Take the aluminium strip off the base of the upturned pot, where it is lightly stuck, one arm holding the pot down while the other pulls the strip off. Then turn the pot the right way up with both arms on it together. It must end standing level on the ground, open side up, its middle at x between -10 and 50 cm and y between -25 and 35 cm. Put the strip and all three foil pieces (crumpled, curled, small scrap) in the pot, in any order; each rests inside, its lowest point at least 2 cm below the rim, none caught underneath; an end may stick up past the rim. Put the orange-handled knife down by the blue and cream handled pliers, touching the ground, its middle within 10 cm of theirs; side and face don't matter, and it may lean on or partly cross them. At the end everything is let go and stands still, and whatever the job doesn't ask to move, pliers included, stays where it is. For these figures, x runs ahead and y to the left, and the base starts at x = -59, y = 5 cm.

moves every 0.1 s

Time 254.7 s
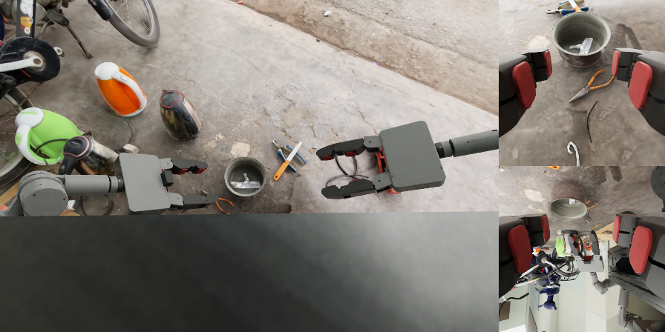C565 R561674323415553500499499400106e668577267 L463698324566570527533505406106e362622231 E500565

L486504498501497496500
L487504498500497496500
L487504498501498496500
L487504498501498496500
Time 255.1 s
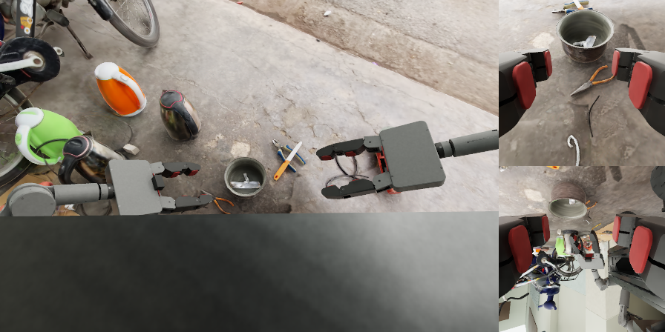C565 R561674323415553500499499400106e668577267 L457700323569566530536505407106e357618225 E500565

L486504498500497497500
L491502499500498498500
L491503498501498498500
L489505497502498497500
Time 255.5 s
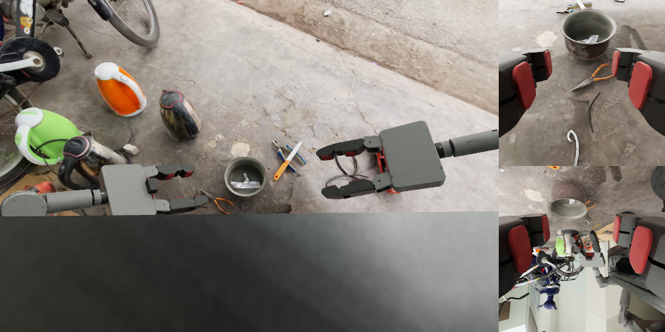C565 R561674323415553500499499400106e668577267 L453702323571563533539505408106e355616222 E500565

L487506496502497497500
L488505497501497497500
L487505497501497497500
L487506497501497497500
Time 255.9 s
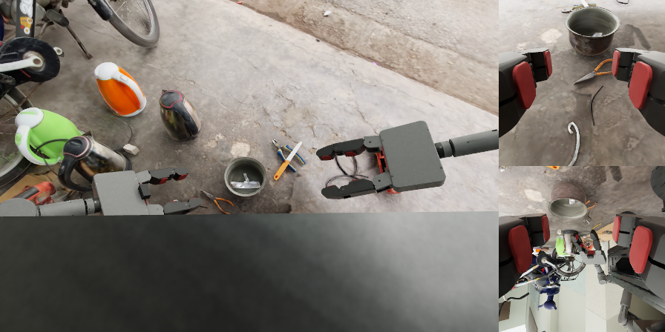C565 R561674323415553500500499400106e668577267 L447704321572559537543505410106e354614217 E500565

L488506496501497496500
L492503498501498497500
L492503498501498498500
L490506496502498498500
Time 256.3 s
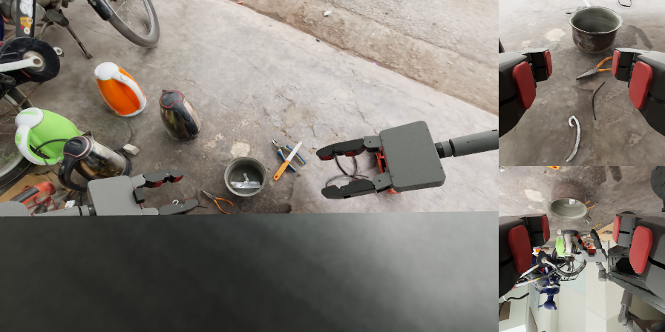C565 R561674323415553500500499400106e668577267 L443706320572556541545506411106e355613214 E500565

L489507496502497497500
L489506496501497496500
L489506496501497496500
L489506496501497497500
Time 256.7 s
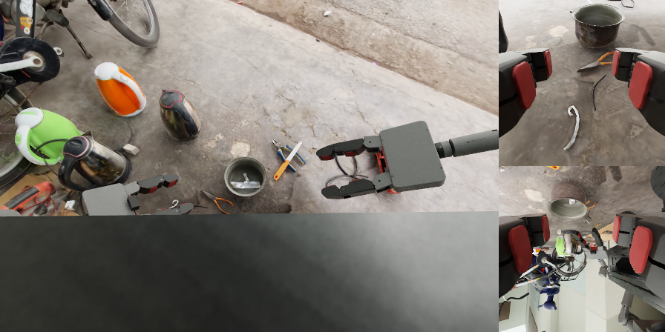C565 R561674323415553500500499400106e668577267 L438710318573552544549505413106e358614211 E500565

L489506497502497497500
L493503498501498498500
L493504497501498498500
L491506496501498497500
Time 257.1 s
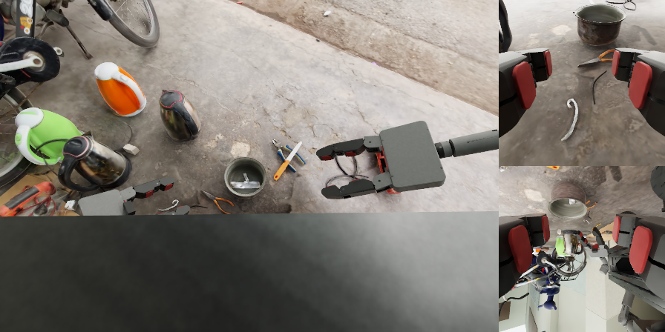C565 R561674323415553500500499400106e668577267 L434712316573549547552505415106e362616210 E500565

L489507496502498497500
L489506496502497497500
L489507497502497497500
L490507497501498497500
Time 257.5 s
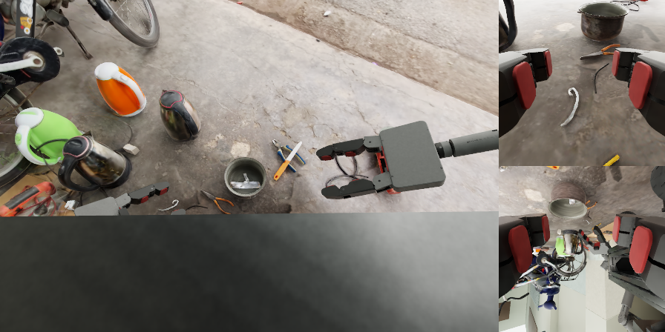C565 R561674323415553500500499400106e668577267 L429716313574545551555505417106e365618212 E500565

L491505498501498497500
L493503499501498497500
L495504498501498498500
L495505498
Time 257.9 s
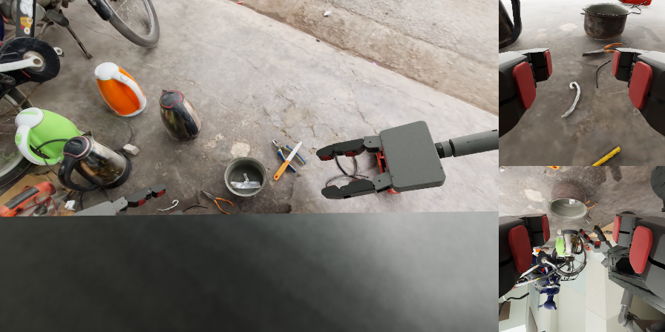C565 R561674323415553500500499400106e668577267 L426718312574542553557504418106e366620215 E500565

L495506497501499499500
L496505498501498499500
L497505498
L497505498501499499500
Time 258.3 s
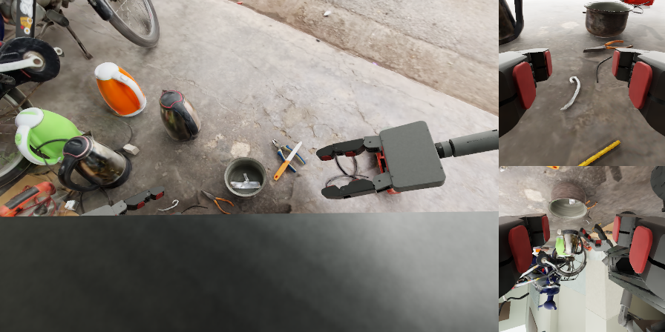C565 R561674323415553500500499400106e668577267 L425721311573540555559504419106e367621217 E500565

L497504499
L497502499
L497503499501499500500
L498503499
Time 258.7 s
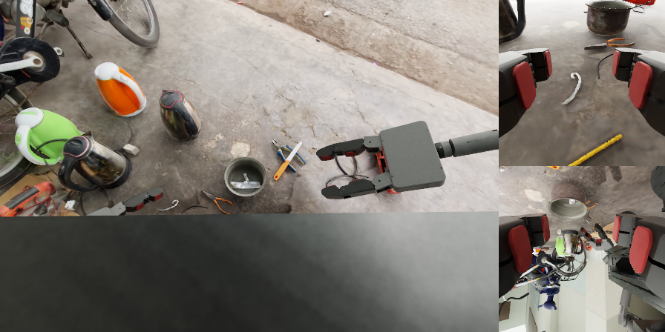C565 R561674323415553500500499400106e668577267 L423722310573539556560505420106e367622220 E500565

L498502499
L498502499
L498502499500499499500
L498502499
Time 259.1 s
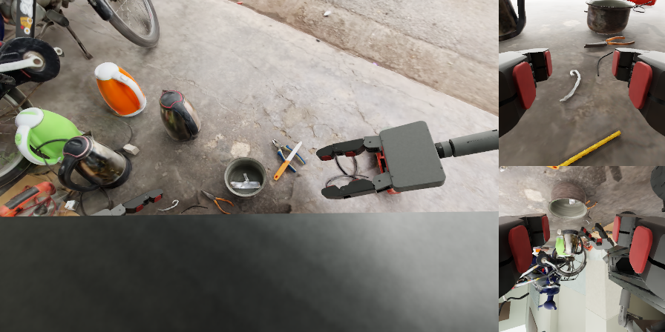C565 R561674323415553500500499400106e668577267 L423724310572539557561504421106e368622222 E500565

L498502500
L498502500
L498502499501499500500
L498502499
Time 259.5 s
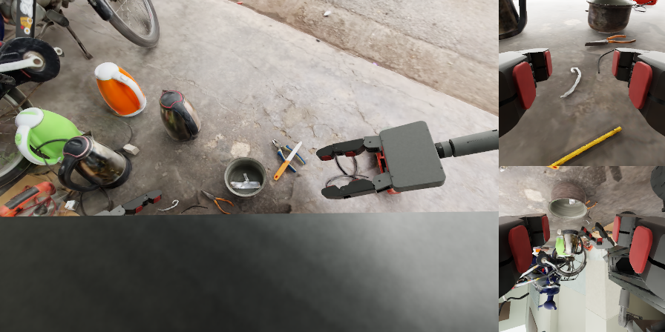C565 R561674323415553500500499400106e668577267 L422725309572538558561505421106e368622225 E500565

L498502499
L498502500500499499500
hold
hold
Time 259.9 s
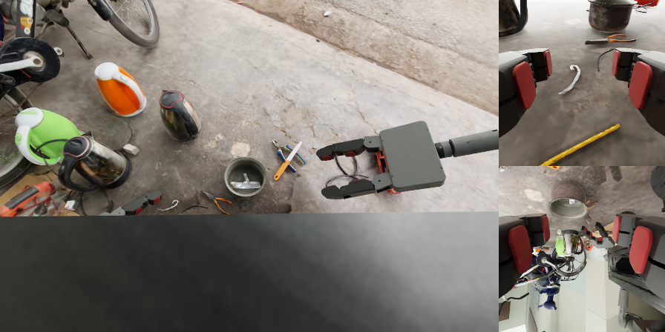C565 R561674323415553500500499400106e668577267 L422726309572538559562503422106e368623228 E500565

hold
hold
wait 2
L500501500
L501502501500501500500
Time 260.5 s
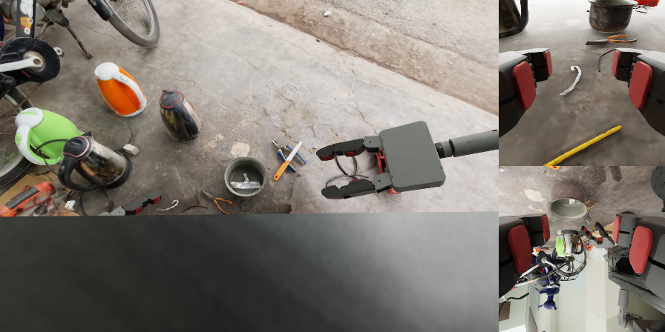C565 R561674323415553500500499400106e668577267 L421726309572537559562504422106e367623229 E500565

L501502502
L500502503500502500500
L500503503e497499525
L500502504
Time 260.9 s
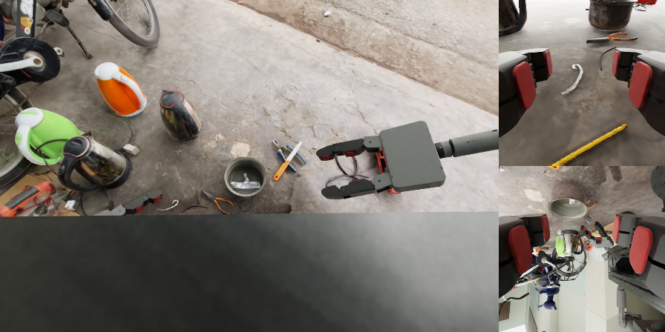C565 R561674323415553500500499400106e668577267 L421727310573538557561504421106e366623236 E500565

L501502503501502500500
L501502502
L500501502
Re500502501 L500504501e498502504
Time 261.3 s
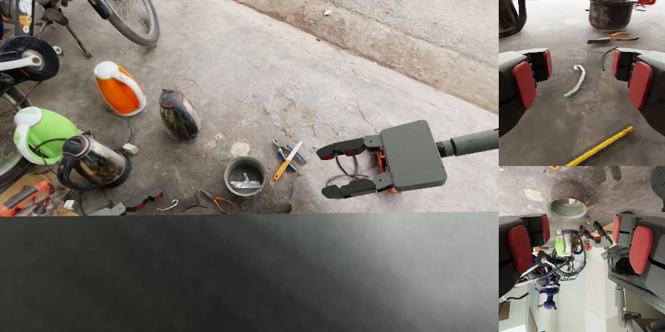C565 R562674323415553499501499400106e669577267 L422727309573537557560505420106e366623238 E500565

L500504501
L500504501
L499504501
L500504501
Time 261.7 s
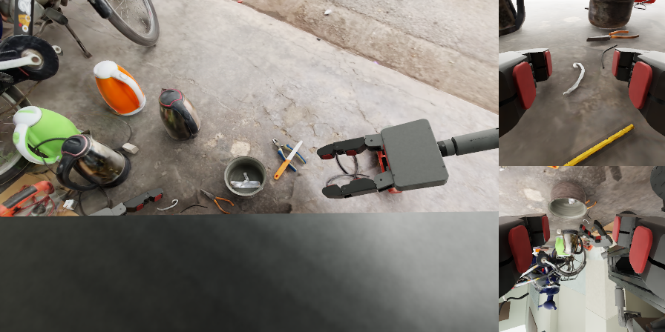C565 R562673323415553499501499400106e670577267 L422728309573537557560505420106e366623239 E500565

L500505501
L500503500500501500500
L500502500
L500502500
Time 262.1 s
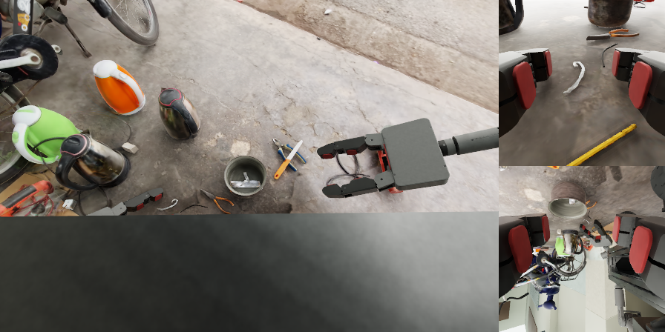C565 R562672323415553499501499400106e670576267 L422728310573538557559505420106e366623239 E500565

L500503500
L500503500
L500503500
L500502500
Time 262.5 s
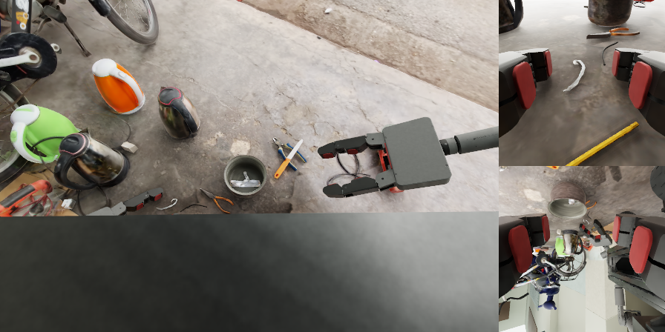C566 R561670322415553500499499400106e669575264 L422726311574537555558505419106e364622242 E500565

L500503500
L500503500
L500503500
L500502500
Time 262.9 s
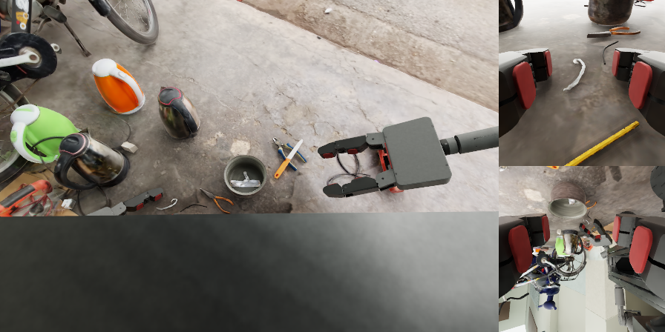C566 R561670322415553500499499400106e669575264 L421727311574538555558505419106e363622242 E500565

L500500500
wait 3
L500502500
L499503499
L499502499
hold
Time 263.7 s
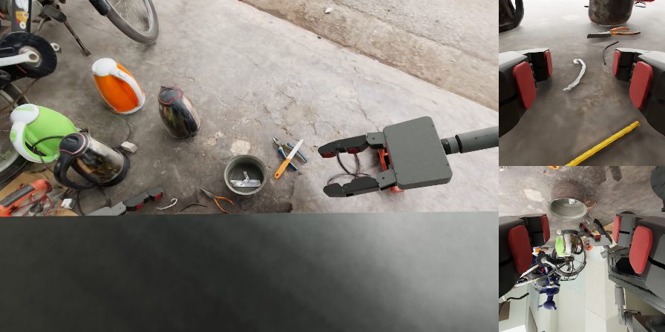C566 R561669322415553501499499400106e669574264 L421726312574537555558505419106e363622242 E500565

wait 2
L500501501500500500480
L500502501500500500480
L500501501500500500496
L500500500 B500500500
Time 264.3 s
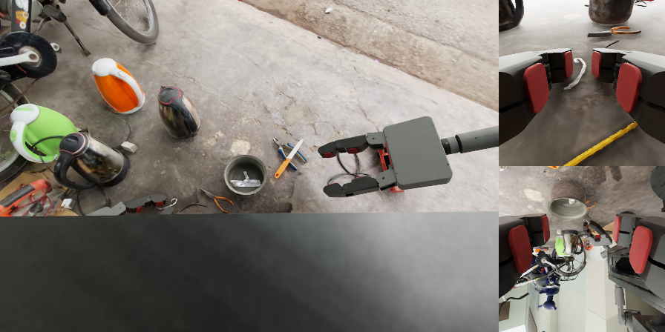C566 R561669322415553500499499400106e669574264 L421726312574538556558505419056e363622242 E500565

L500500500500500500540 B500500500
L500502499500500500519
L500501500500500500507
L500501500500500500489
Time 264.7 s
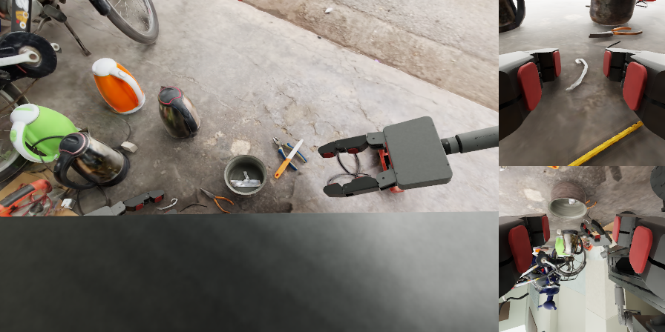C566 R561669322415553501499499400106e669574264 L421726312574538556559505419071e363622242 E500565

L500502500500500500489
L500502500500500500489
L500502500500500500489
L500502500500500500489
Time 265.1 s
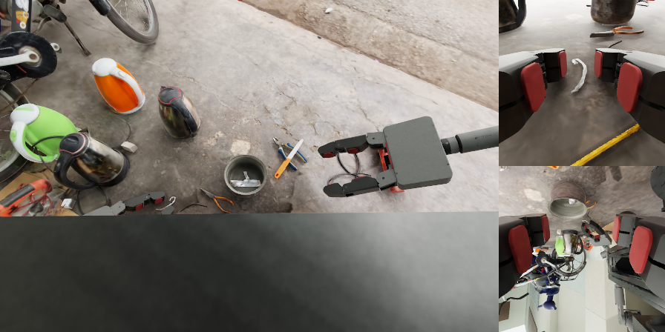C566 R561669322415553501499499400106e669574264 L420726313574538556559505419036e363622242 E500565

L500502500500500500489
L500501499500500499495
L500501500500500499489
L501501500500500500496
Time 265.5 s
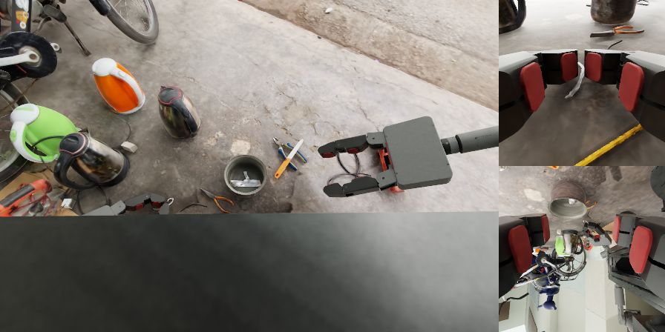C566 R561669322415553501499499400106e669574264 L421726313574538556558506419003e363622243 E500565

hold
hold
L500500500500500499505
L500500500500500499505
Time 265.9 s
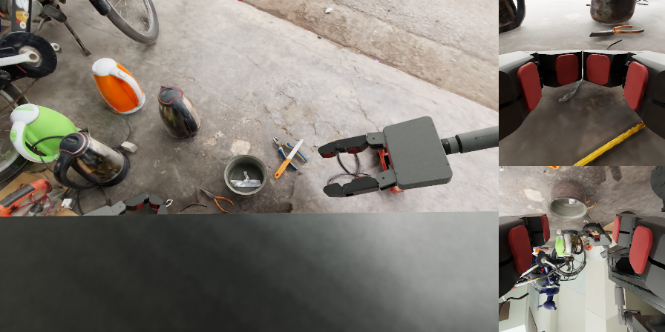C566 R561669322415553501499499400106e669574264 L421727313574538556558506419001e363622243 E500565

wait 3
L500499500500500500490
L500497500
L500497500
L500496500e503503462
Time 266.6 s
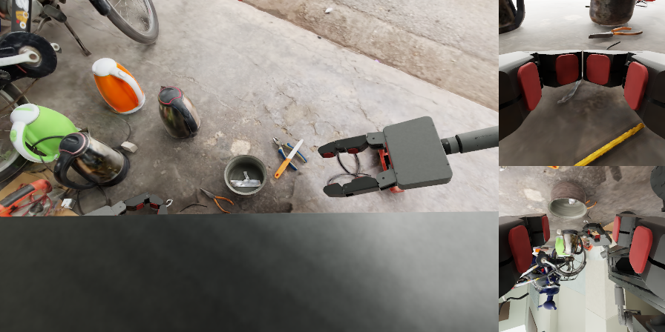C566 R561669322415553501499499400106e669574264 L421726313574537556558506419001e363622241 E500565

L500496500e503503457
L500499495
L500500497500500500522
L498498499500499500522
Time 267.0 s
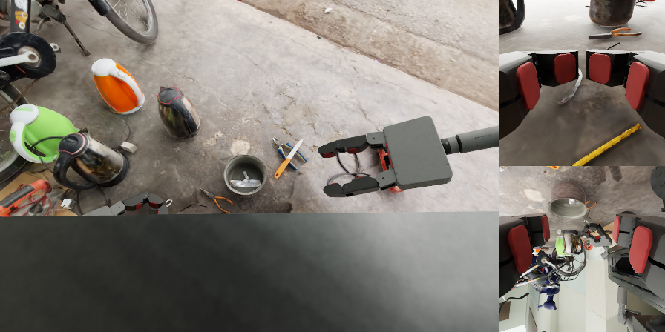C566 R561669322415553501499499400106e669574264 L421725312574538556559505419016e364622231 E500565

L498497499500499500520
L498498498
L497498499500499500500
L498497499
